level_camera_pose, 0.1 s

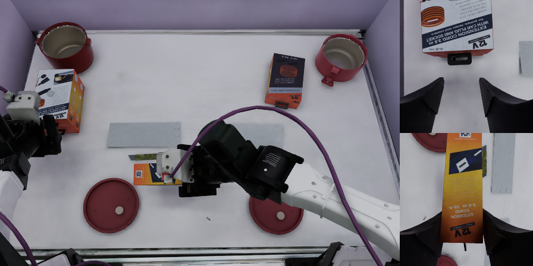R -12 691 215, -71 69 13, -6 -24 97, 50. L -388 755 335, -2 62 78, 100 2 1, 58. Camera 854, 2 91 42, 100 -2 0
R497673304429569513494476597050 L403689334498562578600502501058

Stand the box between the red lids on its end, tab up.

R501669300457589511460470586044
